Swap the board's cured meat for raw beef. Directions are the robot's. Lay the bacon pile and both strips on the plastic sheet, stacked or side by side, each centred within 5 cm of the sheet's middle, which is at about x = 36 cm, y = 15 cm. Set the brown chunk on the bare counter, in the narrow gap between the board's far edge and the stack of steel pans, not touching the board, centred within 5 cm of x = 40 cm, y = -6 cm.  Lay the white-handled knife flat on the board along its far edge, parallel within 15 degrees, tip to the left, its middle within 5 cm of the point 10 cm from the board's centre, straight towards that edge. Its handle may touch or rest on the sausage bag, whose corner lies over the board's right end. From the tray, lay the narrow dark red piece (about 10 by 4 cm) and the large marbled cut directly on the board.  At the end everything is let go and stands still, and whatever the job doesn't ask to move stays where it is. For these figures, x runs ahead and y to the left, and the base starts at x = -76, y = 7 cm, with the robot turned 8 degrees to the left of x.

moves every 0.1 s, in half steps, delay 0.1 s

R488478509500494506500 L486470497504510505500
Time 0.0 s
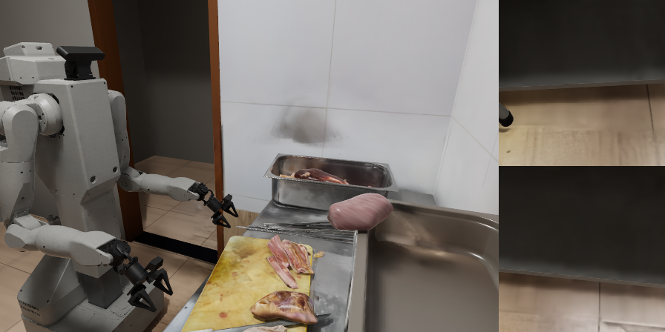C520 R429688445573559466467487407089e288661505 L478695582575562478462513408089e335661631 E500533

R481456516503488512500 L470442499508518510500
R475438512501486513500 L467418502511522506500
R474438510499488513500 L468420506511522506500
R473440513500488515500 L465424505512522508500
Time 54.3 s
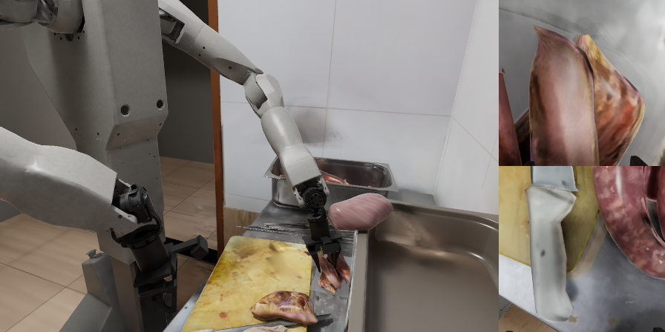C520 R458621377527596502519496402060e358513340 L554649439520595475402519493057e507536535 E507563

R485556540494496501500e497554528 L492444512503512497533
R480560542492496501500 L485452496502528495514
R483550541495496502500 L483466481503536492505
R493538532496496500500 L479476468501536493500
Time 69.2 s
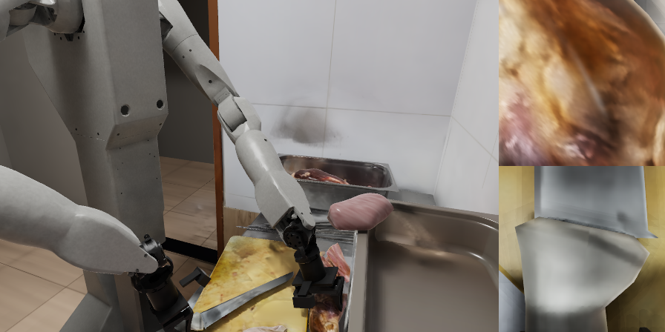C520 R458652386526596507557491419049e365533351 L546653402534593485417537542070e483552495 E507563

L502504490
L502502490
L500502491
L499498492498502501514
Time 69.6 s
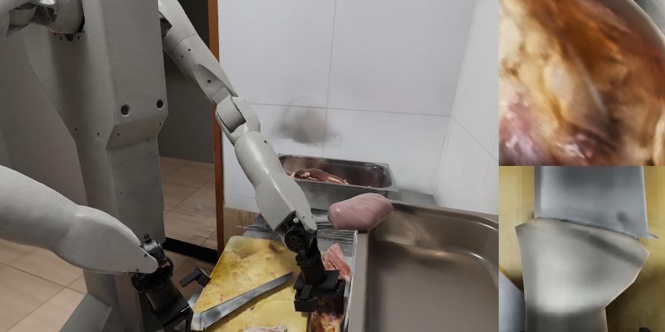C520 R458652386526596507557491419049e365533351 L547655402534593485417537542070e482551493 E507563

L497496493498502501512
L499496494500502500511
L498498496
L494498496
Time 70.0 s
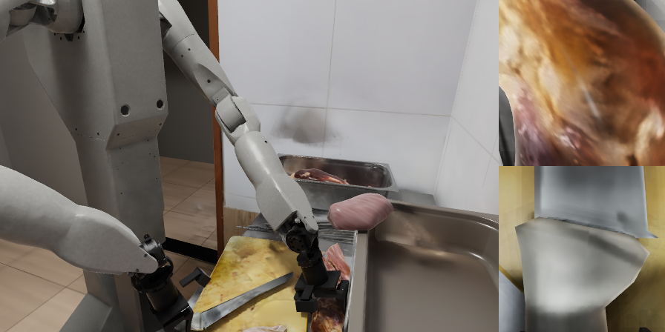C520 R458652386526596507557491419049e365533351 L547654401534593484417537542081e482551492 E507563

L495498498
hold
hold
hold
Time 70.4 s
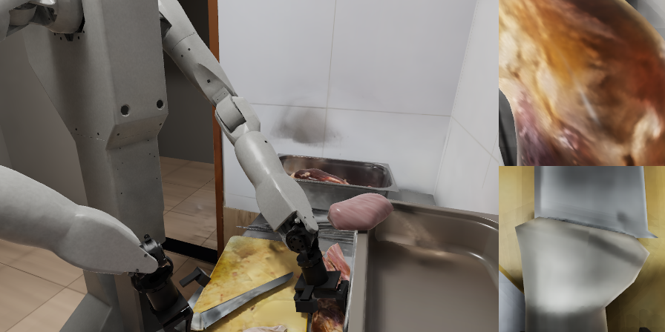C520 R458652386526596507557491419049e365533351 L547654400534593484417537542081e482551493 E507563

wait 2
L492478506
L484458507
L482440515
L485436529499498498500
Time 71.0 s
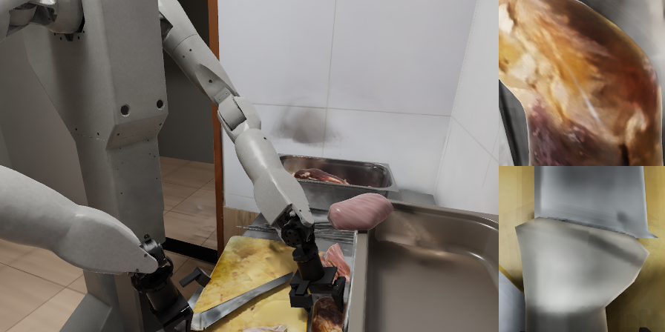C520 R458652386526596507557491419049e364534351 L543646398533593482417537542081e484552499 E507563

Re490508507 L490448531
Re488508508 L486462546497492503500
R495500502 L484466562494488507500
R488504503 L473464567492488510500
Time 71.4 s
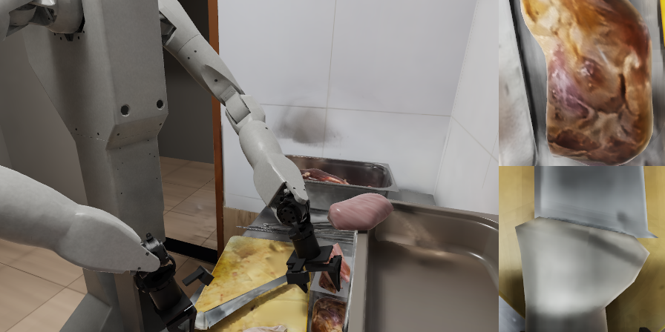C520 R460652386527596507557490419049e364534352 L540635404533592480416538538081e488552513 E507563

L491484557496490506500
R505494498 L494488560494488507509
R507492497 L490480564491486509509
L480474571488484512506
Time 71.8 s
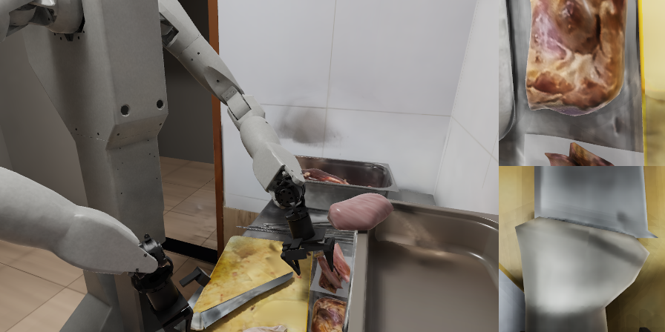C520 R459652386526596507557491419049e363535352 L538630414529593476411536529088e488554527 E507563

L491492561496488506500
L499498566498488505500
L499488571494486507500
L500476572491482509500
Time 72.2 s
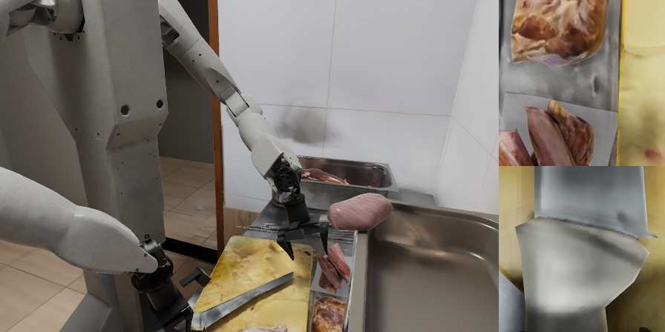C520 R458652387526596507557491419049e363535352 L537626425527593473407532519089e486555540 E507563

L502494563496488506500e473508552
L506502566498488505500e471506548
L505498568496486506500
L503494573494484507500
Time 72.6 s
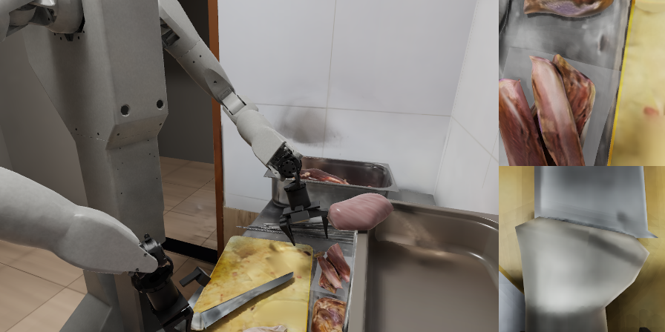C520 R458652387526596507557491419049e363535352 L538624436526592471405529509089e482556550 E507563

L510500561499488503500
L510500561500488504500
L511494568498484505500
L516488574496482506500
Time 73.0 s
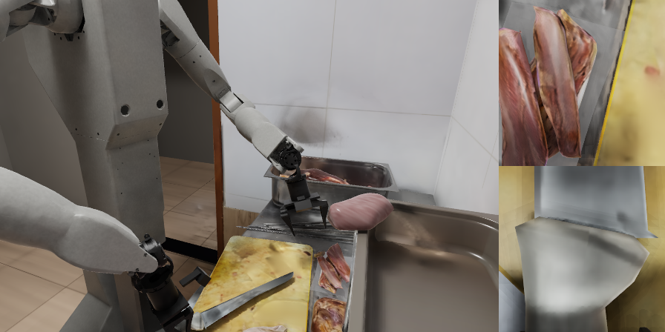C520 R458652387526596507557491419049e363535352 L542621447526592470404527498089e478556559 E507563

L508502560500488504500
L508502562500488504500
L513494567498484505500
L512492576496482506500
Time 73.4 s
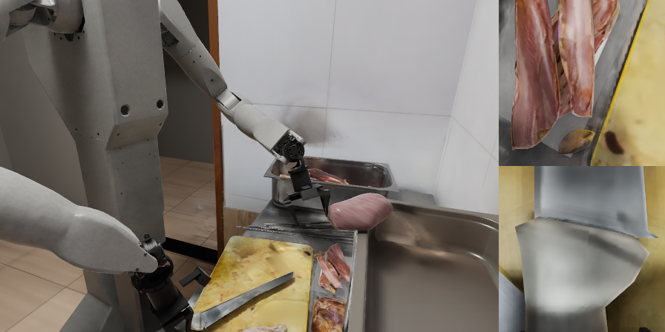C520 R458652387526596507557491419049e363535352 L545620458527592470404524489089e475555567 E507563

L510500561500488504500
R511498506500494500490 L508502560500488504500
R525496513500488500490 L508496562496486506500
R538494516500486500490 L515490572494482505500
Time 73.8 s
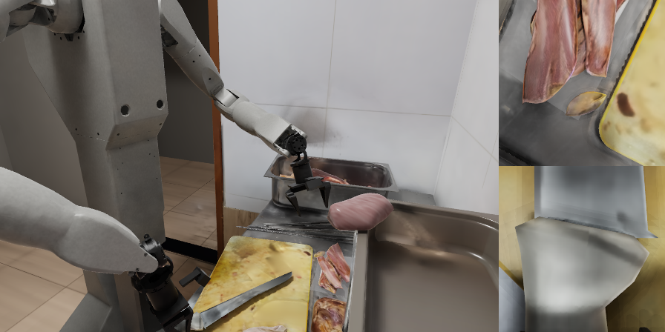C520 R458653387524597508560491421049e364535352 L549618470527591470405521479089e471554574 E507563

R538490516501492497490e519510509 L506500557500490504500
R547488520500486496490e527512512 L504502557500490504500
R547496525499480498490 L508494560496486506500
R549500535501476502490 L516488574494482507500
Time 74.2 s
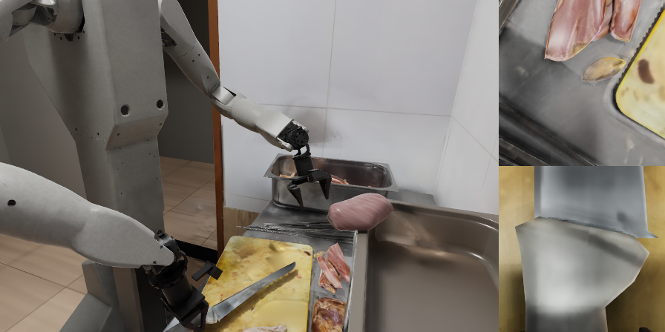C520 R466651390524596510568490428049e370536353 L552616481528591470407518469089e467552580 E507563

R546494523501484497490 L505500555498490505500e492478535
R558486517500484496490 L505502555498490505500e494476536
R567486518501480497490e546510519 L511492563496486506500
R573490520499476498490e555514523 L520488579497482503500
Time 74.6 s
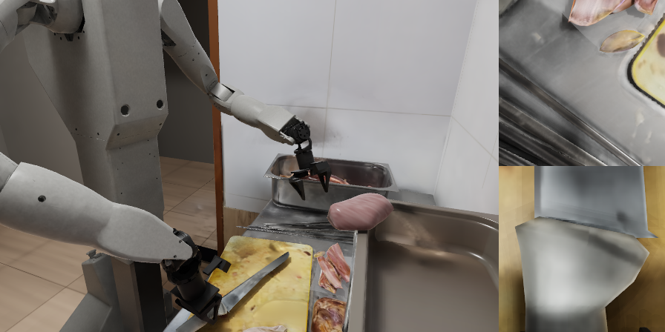C520 R474652395521597514578492438049e379537355 L555614493527591469409514460089e465549586 E507563

R556492521500484496490 L508498556499490503500
R551494521502484499490 L504504551500490504500e496476530
R563496513502478499490 L509498559497488508500e500470533
R583494504499476498490e566508529 L521492576498486505500
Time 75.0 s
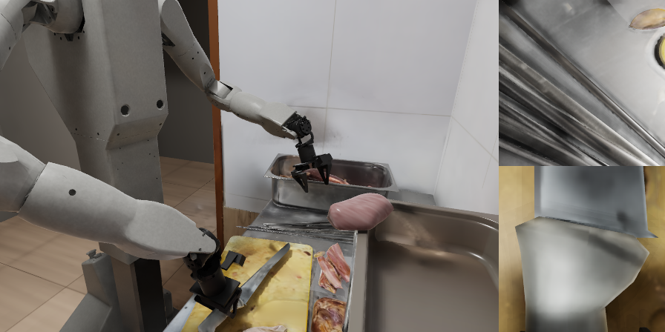C520 R483653398519597518586492449049e388539359 L557613502527591469413509452089e462547591 E507563

R572486503500486496490e545510526 L522494563501488502500
R570488503500488496490 L511502554501490506500
R562498507503482501490 L510504557500488509500e508468527
R573502497501480502490 L520500572501486508500e511460534
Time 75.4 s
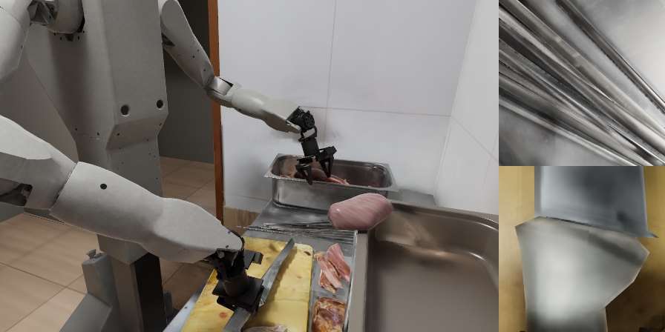C520 R496652398517596520591492460049e398540363 L561612513526591470417506445089e463543596 E507563

R565492497499486498490e547506531 L525494565505490502500
R570486490498488495490e546506534 L527492558503492503500
R561498494500484500490 L523498560501490506500
R561506494501482502490 L527500569501488508500e521458526
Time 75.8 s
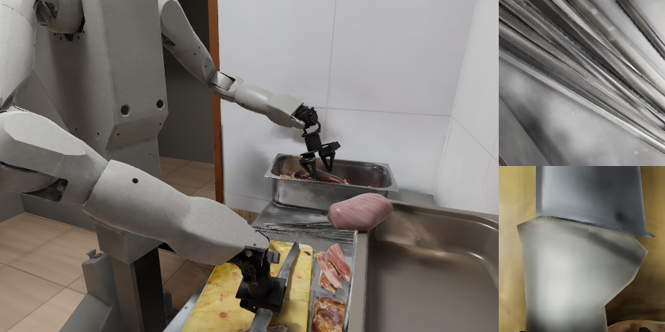C520 R510651395517596522595491469049e409541370 L567611525527593473421505440089e465537600 E507563

R554496504499488498490 L519502557502490505500e520458524
R551496501498490496490 L529492559505492502500
R545504497500488500490 L531494563504492505500
R546508490498488501490e551506558 L531500569503488507500
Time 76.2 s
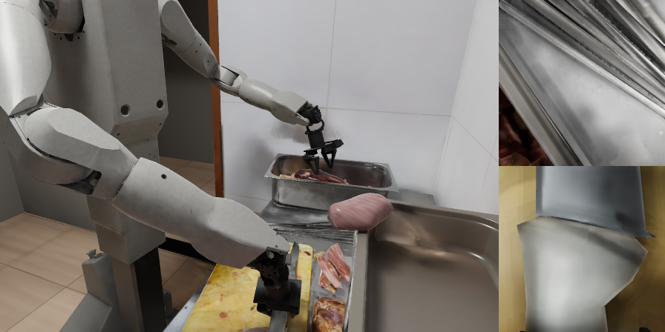C520 R518652396514596525597491478049e419541377 L571611536525594476424503435089e468531604 E507563

R539502493497494499490e535506543 L526498552502492505500e526458514
R517512503 L530492550502492504500e532450516
R499522507501498502490 L534486559504492505500
R499522507 L537488567506490504500
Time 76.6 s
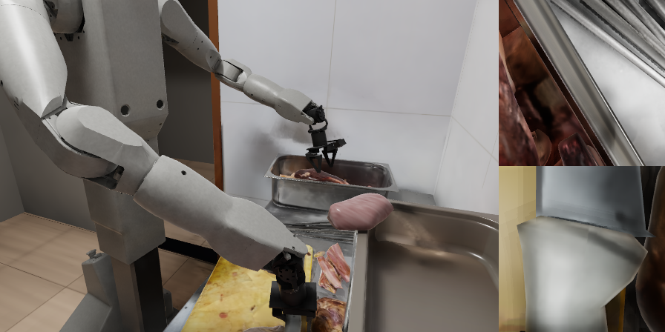C520 R525653394515596524598490481049e425542384 L576611547522595479428501430089e472525606 E507563

R501518502 L528492551503492503500
R499512503 L517496538502494504500e520466506
R497506503 L511500530502494504500e523464507
R496504502 L513494529
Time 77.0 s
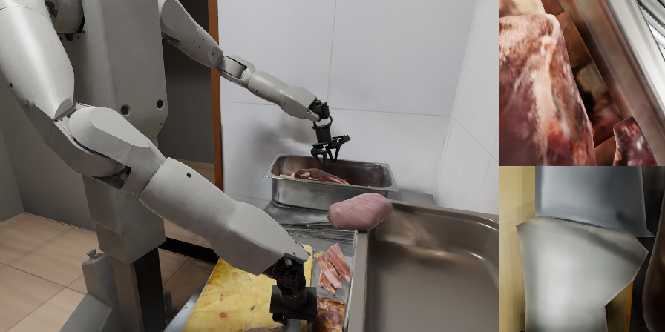C520 R526655394515596524598489482049e427542387 L578613554519596480431499427089e475521606 E507563

R496504500 L523484527502496499500
R496504500 L516490521
R494504501 L510496517501496502500
R496504500 L506498519e517474503
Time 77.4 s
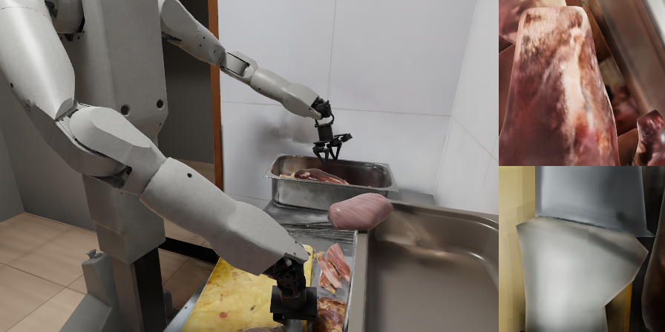C520 R526655394515596524598489482049e427542387 L583610558521596482433501426089e478518607 E507563

R496504500 L506500517502498504500e518470505
R496504500 L510490517
R494502501501500502514 L519482513
R494502501501500502513 L508490507
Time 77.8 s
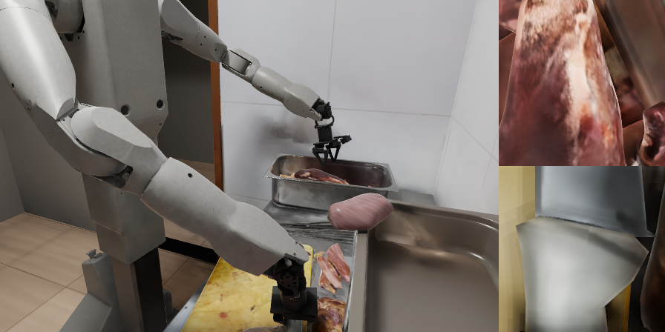C520 R526655394515596524598489482049e427543388 L583610560519596482433500425089e479516607 E507563

R494502501500500500512 L501498506
L500500504
R504496498 L500498504
R503496497
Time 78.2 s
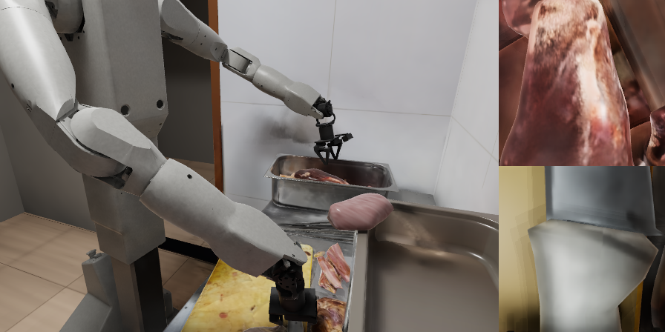C520 R525656395515596524598490482060e427543387 L584610561520596483434500425089e480515607 E507563

R503494501
R503496501
R501496497
R502496499
R502496499
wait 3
R497472493
R492446488
R484430474
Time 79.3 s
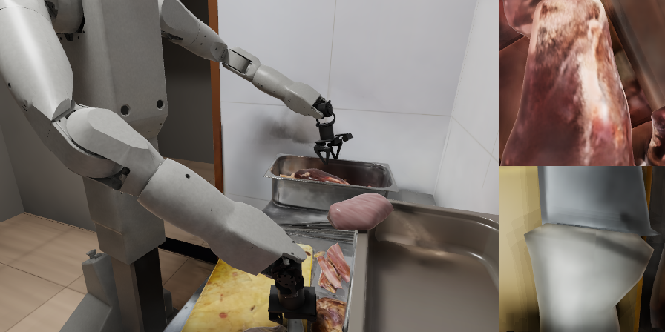C520 R523653397514596524598490483060e424542383 L584610561520596483434500425089e480515607 E507563

R487422462500504500500
R491430465 Le510480502
R478442462500508500500 L504520500e514494492
R461450463501514502500 L513536500
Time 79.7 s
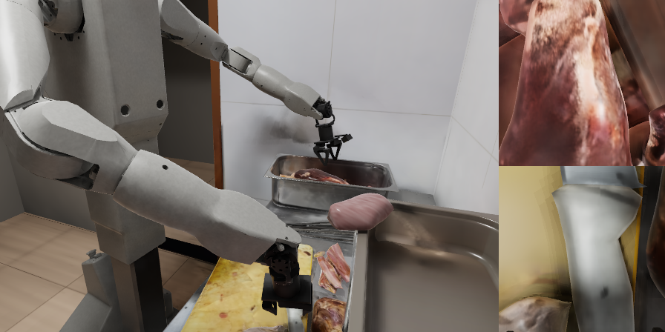C520 R520640389514596523597490479060e416537370 L582613561518597483433499425089e481515606 E507563

R454452466502516504500 L523538498
R448458458502516505500 L516552486
R445460457502518504500 L510564484
R448460458502518504500e433488460 L511568486e519534459
